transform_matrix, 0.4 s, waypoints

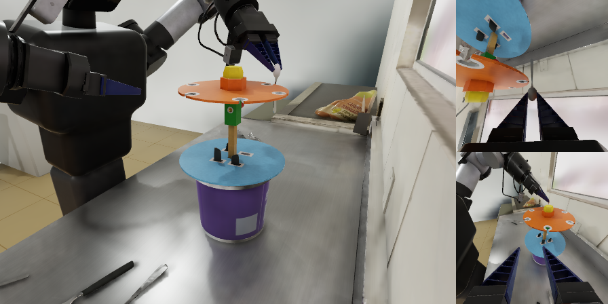R 313 -157 339, 24 93 -26, 97 -25 0, 50. L 479 106 352, 63 -32 -71, 44 90 -1, 20. Camera 666 -477 424, -42 81 -41, 89 46 0
right matrix: 0.062 0.968 0.243 0.313 0.252 -0.251 0.935 -0.157 0.966 0.004 -0.260 0.339; gripper: 0.050
left matrix: -0.640 0.444 0.627 0.479 0.310 0.896 -0.317 0.106 -0.703 -0.008 -0.711 0.352; gripper: 0.020

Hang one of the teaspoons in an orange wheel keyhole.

right gripper: 0.051
left matrix: -0.638 0.447 0.627 0.475 0.315 0.894 -0.317 0.097 -0.702 -0.005 -0.712 0.352; gripper: 0.000
